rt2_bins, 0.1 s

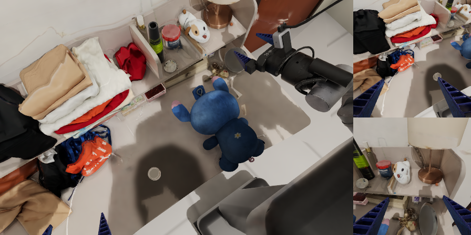R 439 -228 228, 96 13 -26, 13 -99 1, 103. L 242 426 344, 76 -28 -58, -36 -93 -2, 103. Camera 172 228 854, 27 -18 -94, -55 -83 0

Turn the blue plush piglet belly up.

0 125 130 124 137 136 132 12 128 128 128 128 128 128 0
